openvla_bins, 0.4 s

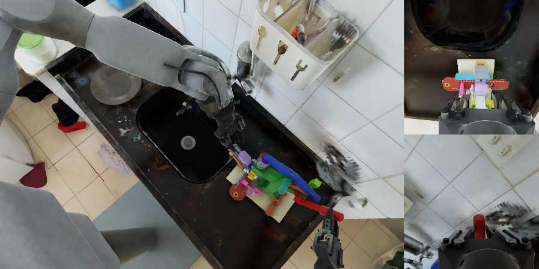R 318 195 593, 39 -74 54, 59 66 47, 22. L 115 36 769, 38 59 71, 65 -71 25, 41. Camera 1080, 0 -34 -94

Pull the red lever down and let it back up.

137 141 139 148 86 157 62 128 128 128 128 128 128 119
